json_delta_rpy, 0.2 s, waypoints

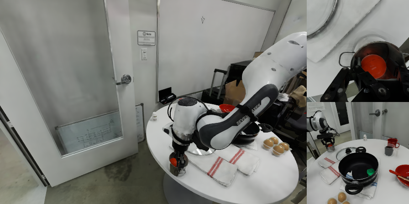R 589 371 41, 0 1 -100, -82 58 0, 55. Camera 334 707 582, 72 -53 -45, -59 -81 1

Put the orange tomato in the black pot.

{"arm": {"position": {"x": -6.4, "y": -7.3, "z": 9.5}, "rotation": {"roll": -0.4, "pitch": 0.6, "yaw": 0.4}, "grip": 0.53}}
